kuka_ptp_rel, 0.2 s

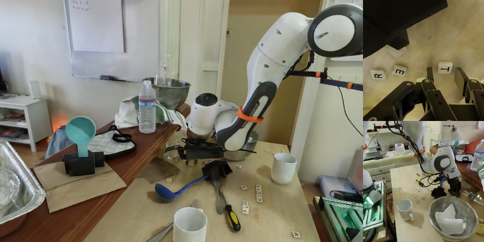R joints -8 30 -15 -120 -41 165 81, 594 -253 19, 20 -38 -90, 89 46 0, 35. Camera 416 598 514, 24 -91 -34, -96 -27 4

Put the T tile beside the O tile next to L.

PTP_REL {A1 0.08, A2 -0.01, A3 -0.06, A4 -0.05, A5 0.01, A6 0.03, A7 0.02}
GRIP(35.6)
